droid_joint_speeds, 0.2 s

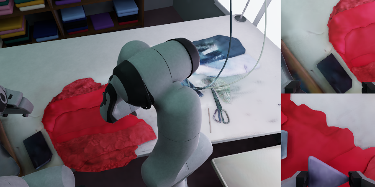R joints 19 12 1 -155 1 167 101, 379 -88 78, 0 1 -100, -60 -80 -1, 54. L joints 7 -15 16 -153 6 138 76, 373 383 235, -1 0 -100, -22 -97 0, 78. Camera -150 -72 979, 56 -13 -82, -22 -97 0

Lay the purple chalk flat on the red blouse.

[0.06, 0.20, -0.02, 0.08, 0.02, 0.11, 0.01, 0.46, 0.00, 0.00, 0.00, 0.00, 0.00, 0.00, 0.00, 0.00]
